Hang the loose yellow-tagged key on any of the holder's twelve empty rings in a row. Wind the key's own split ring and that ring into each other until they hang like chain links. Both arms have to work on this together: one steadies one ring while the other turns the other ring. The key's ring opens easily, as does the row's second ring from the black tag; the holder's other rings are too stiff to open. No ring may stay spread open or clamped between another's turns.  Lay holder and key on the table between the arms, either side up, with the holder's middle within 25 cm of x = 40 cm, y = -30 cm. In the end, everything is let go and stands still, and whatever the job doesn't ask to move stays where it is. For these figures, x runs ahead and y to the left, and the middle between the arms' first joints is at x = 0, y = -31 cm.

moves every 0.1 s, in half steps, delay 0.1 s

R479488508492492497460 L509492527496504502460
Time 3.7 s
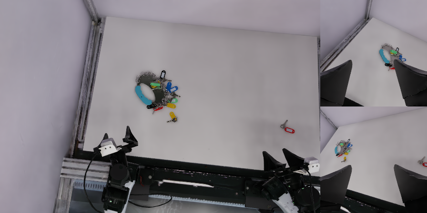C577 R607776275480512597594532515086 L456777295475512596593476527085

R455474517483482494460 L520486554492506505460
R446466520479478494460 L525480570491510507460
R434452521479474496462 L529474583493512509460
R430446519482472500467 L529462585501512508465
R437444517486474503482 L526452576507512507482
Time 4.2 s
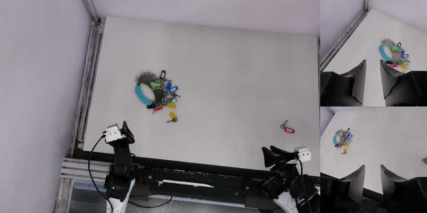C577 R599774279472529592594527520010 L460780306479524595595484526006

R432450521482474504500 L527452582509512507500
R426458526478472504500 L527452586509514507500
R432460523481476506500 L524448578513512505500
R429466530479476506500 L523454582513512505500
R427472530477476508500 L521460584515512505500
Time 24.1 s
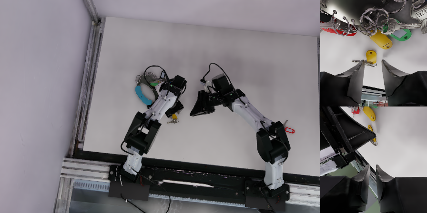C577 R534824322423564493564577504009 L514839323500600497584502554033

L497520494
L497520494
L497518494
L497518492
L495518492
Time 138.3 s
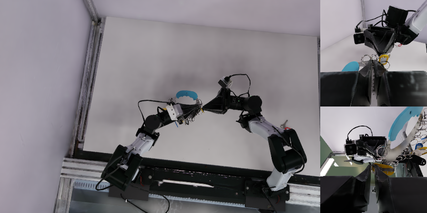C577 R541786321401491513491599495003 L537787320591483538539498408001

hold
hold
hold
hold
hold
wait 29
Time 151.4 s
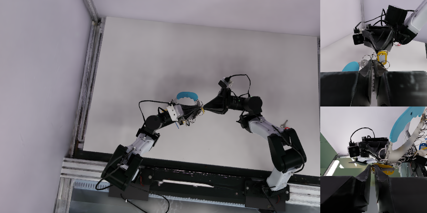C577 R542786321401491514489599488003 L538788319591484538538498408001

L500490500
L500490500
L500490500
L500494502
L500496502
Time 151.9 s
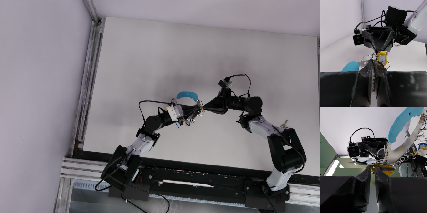C577 R542786321401491514489599488003 L538787319591483538538498408001

hold
hold
hold
hold
hold
hold
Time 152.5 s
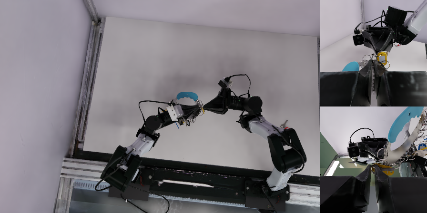C577 R542786321401491514489599488003 L538787319591483538538498408001

hold
hold
hold
hold
hold
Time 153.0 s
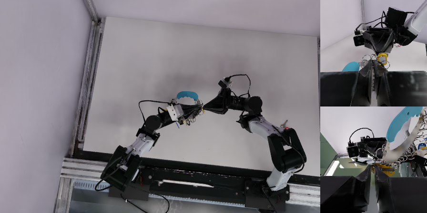C577 R542786321401491514489599488003 L538786320591483538538499408001

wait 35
R500500500498498500498
R500498500494498501498
R500498500492498501498
R500498500490498501498
R500496500490498501498
R500496500490498501498
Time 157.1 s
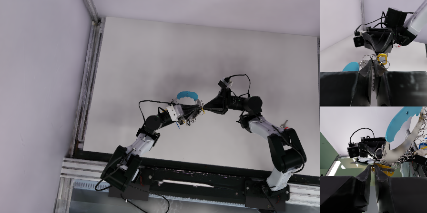C577 R542786321401491514489598485003 L538786320591482538538499408001

R500496500492498501498
hold
hold
hold
hold
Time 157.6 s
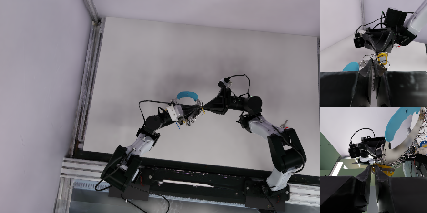C577 R542786321401491514489598481003 L538786320591482538538499408001

hold
hold
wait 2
R500498502498500500498
R500496504
R502496504496500500498
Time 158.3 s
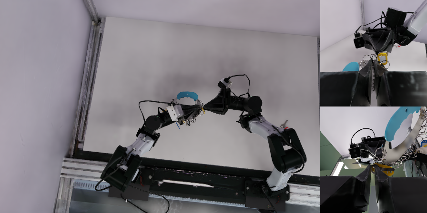C577 R542786321401491514489597480003 L538786319591483538538499408001

R502496504
R500496504
R500496504
R500496504
R500496502
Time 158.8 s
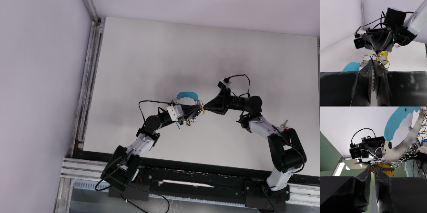C577 R542786321401492513489597478003 L538786320591483538538499408001

R500496502
R500496504
R500496502
R500494502
R500494502
R500494502
R500494502
R500496502
R500496500
R500496500
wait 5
L502500500
L502500498500502500499
L502500498
L504500496
L504500496
L506500495
L506502495500504500499
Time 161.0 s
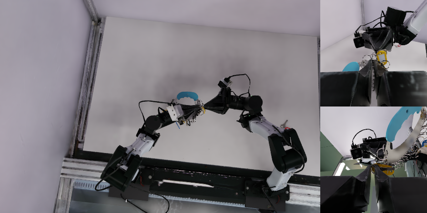C577 R542785322401491514488597478003 L538786319591483538538499408001

L505502493
L504500496
L502498498
L502496498
L502496498
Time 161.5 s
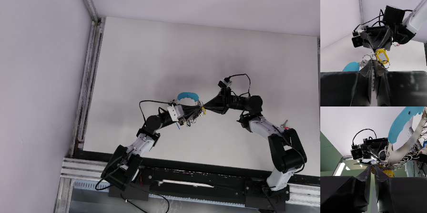C577 R542785322401491514488597478003 L538787319592483537537498407001

L502496498
L502496498
L502496498
hold
hold
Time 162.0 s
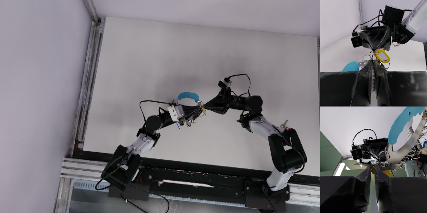C577 R542785322401491514488597478003 L539787318592483536536498407001

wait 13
L498500502
L496500504500498500499
L495500507
L493500509
R500502498 L491500509500496500499
R498504498 L493500509
R498504498 L493500509
R498506498 L493500509
R498506498 L493500509
R498508498 L493500509
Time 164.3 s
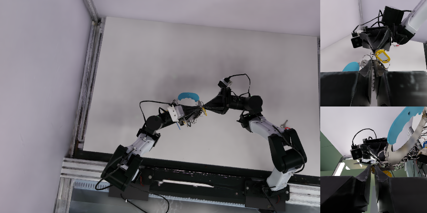C577 R542785322401491514488597478003 L539787318592483536536499407001

R498508498 L493502507
R498508498 L496502504
R498508498
R498508498
R498508498
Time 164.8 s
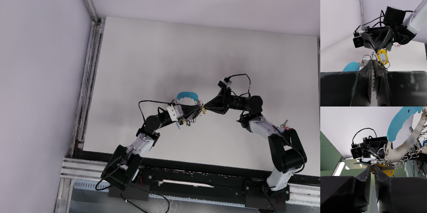C577 R542785322401491514488597479003 L538786319591482537537499407001

R498508498
R498510498
R498510498
R498510500
R498510500
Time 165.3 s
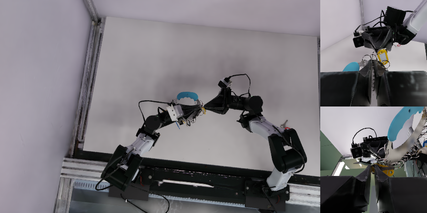C577 R543785321401491514488597479003 L538786319591482537537499407001

R500508502
R500506502
R500506504
R498504504
R498504504
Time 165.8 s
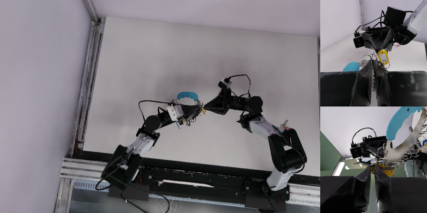C577 R543785321401491514488597479003 L538787319591483537537499407001

R498504502
R500504502
hold
hold
hold
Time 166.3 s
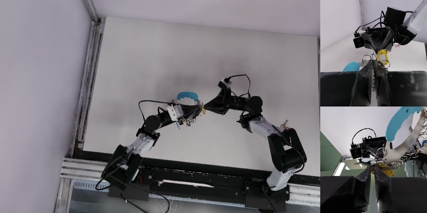C577 R542786322401491514488597478003 L538787320591483537538499407001

hold
hold
hold
hold
hold
hold
L498500500
hold
L498500502
R500502500
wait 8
L502498498
hold
L504498498
L504496496
L506496495
L506496495
L506496495
L506496495500500500499
L506496495
L506496495
L506496495
L506496495
L504496496
L502496496
L502496496
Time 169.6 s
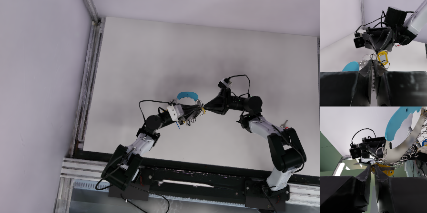C577 R543786321401491514488597478003 L538787320591483538538498408001

L500494496
L500494498
L500494498
L500494498
L500494498
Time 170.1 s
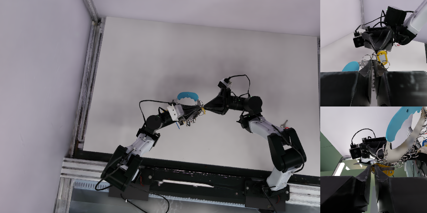C577 R543786321401491514488597478003 L538787319591484538538498408001

L500494498
L500494498
L500494500
L500494500
L500496500
L500496500
L500496500
L500496500
L500496500
L500496500
L500496500
L500496500
L500496500
L498496502
L496496504
L495498507
L493498507502498500499
L491498509
L491498509502498500499
L491498509
L493502507
L494502505
L496502504
L496502504
L498502502
L498502502
L498502502500500500499
L498502502
L498502502
L496502504
L496502504
L496500504
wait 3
L504502496
L509502491500504500499
L509502491
L506502495
L506502495
L506502495
L506502495
L506502495
L506502495
L506502495
L504502496
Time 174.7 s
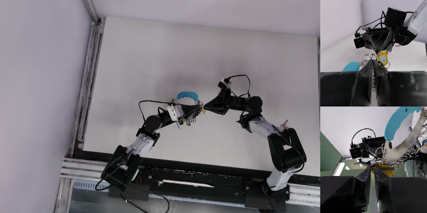C577 R543786321401491514488597478003 L538787320591483538538499408001

L504502496
L504502496
L502502498
L502504498
L502504498
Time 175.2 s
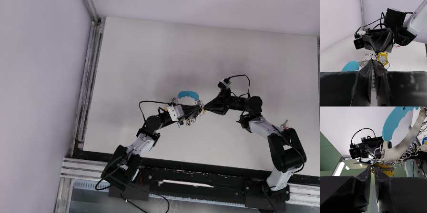C577 R542786321401492514489597478003 L538786319591482537538499407001

L502504498
L502504498
L502504498
L502504498
L502504498
L502504498
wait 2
L502504498
hold
L498504500
L496504504
R500496500498502500498 L495504507498498500499
R502494500496500498498 L493504509
R502492500487498495498 L489504509
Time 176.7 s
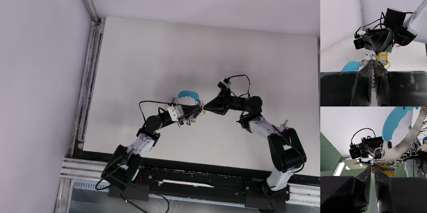C577 R542786321401492514489597477003 L538787319591482537538499407001

R502490498483496492498 L487504511498496500499
R502486496477494488498 L487502511
R500486496474490487498 L489500511
R502486496472488487498 L489502509
R501488494470486487498 L491504509
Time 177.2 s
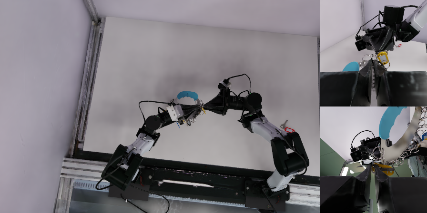C577 R542786322401500513495593464003 L538786320591482538538500408001

R501490494470486487498 L491506507
R503490494473486489498 L493506507
R503490494479488490498 L493506507
R505490491483490494498 L494506505
R507490491490492497498 L496506502
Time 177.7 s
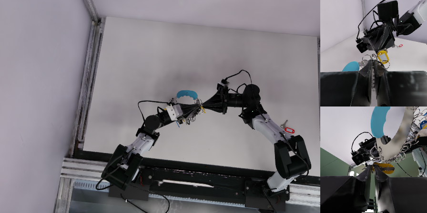C577 R541786322401509508504587450003 L537786321590482538539500408001

R507490491496494498498 L498506502
R507488491500494502498 L498504502
R507486491502494502498
R507484491502494504498
R507484491502494504498
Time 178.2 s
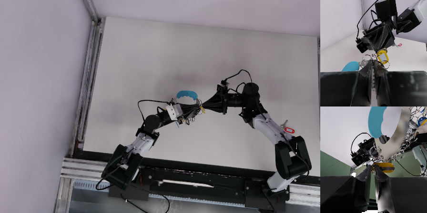C577 R541786322401511507506584446003 L537787320591483538538499408001

R505484493504494504498
R506486495504496504498
R506486495 L498500504
R502488496 L498500504
R499490494 L498500504
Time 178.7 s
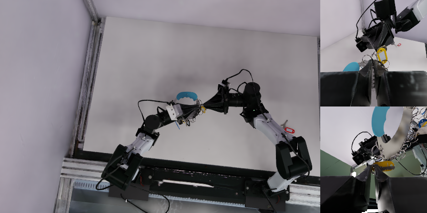C577 R542785322401510507505585447003 L537787320591483537537499407001

R495494492 L497500506
R495498492 L497500506
R495500494 L497500506
R495502494 L498500504
R498502496 L498500504
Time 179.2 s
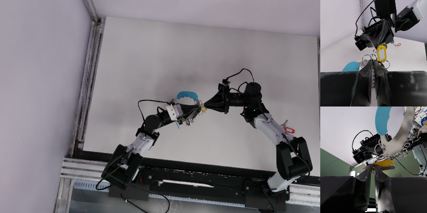C577 R543784322401509506505586449003 L537787320591483537538499407001

hold
hold
hold
hold
hold
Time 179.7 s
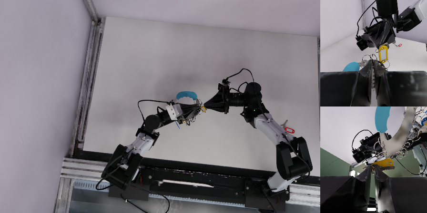C577 R543784322401509506505586449003 L537787320591483538539498408001

hold
hold
hold
hold
hold
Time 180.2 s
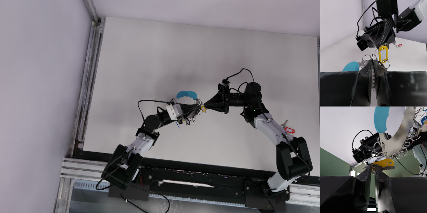C577 R543784322401509506505586449003 L537787320591482538539498408001

hold
hold
hold
hold
hold
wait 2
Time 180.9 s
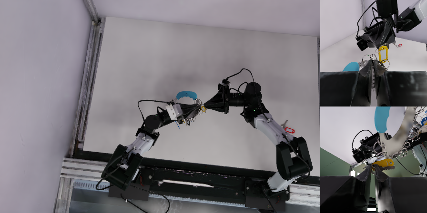C577 R543784322401509506505586449003 L537787320591483538539498408001

hold
hold
hold
hold
hold
hold
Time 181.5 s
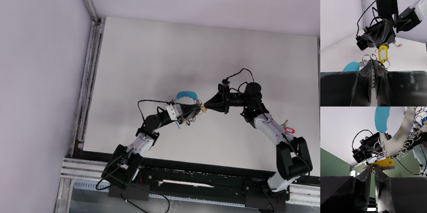C577 R543784322401509506505586449003 L537787320591483538539498408001

hold
hold
hold
hold
hold
hold
